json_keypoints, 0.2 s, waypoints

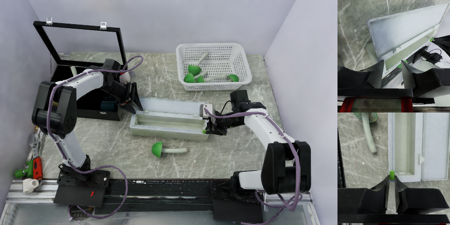R 221 -174 99, 3 73 -69, 100 0 5, 12. L 294 131 102, 5 -66 -75, 2 -75 66, 44. Camera -191 -28 939, 50 2 -87, 8 -100 2
{"right": {"points": [216.9, -261.4, 181.5, 205.1, -174.4, 98.2, 236.7, -174.3, 99.8]}, "left": {"points": [287.3, 209.9, 191.7, 294.2, 106.8, 122.9, 293.2, 154.5, 80.8]}}

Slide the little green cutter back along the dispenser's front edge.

{"right": {"points": [225.0, -233.2, 184.4, 225.8, -145.4, 102.0, 245.7, -146.5, 103.4]}, "left": {"points": [289.8, 211.8, 181.5, 298.5, 111.0, 109.4, 297.5, 160.8, 68.5]}}
